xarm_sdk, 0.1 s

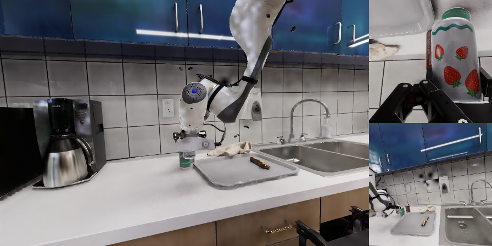R 612 252 133, 79 -14 -60, 16 99 -2, 58. Camera -58 426 282, 97 -23 -7, -23 -97 -4
arm.set_servo_cartesian([612.2, 251.5, 132.6, -178.2, 53.3, 172.1])
arm.set_gripper_position(568)

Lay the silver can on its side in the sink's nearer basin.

arm.set_servo_cartesian([604.2, 199.5, 151.1, -175.2, 49.0, 177.1])
arm.set_gripper_position(177)
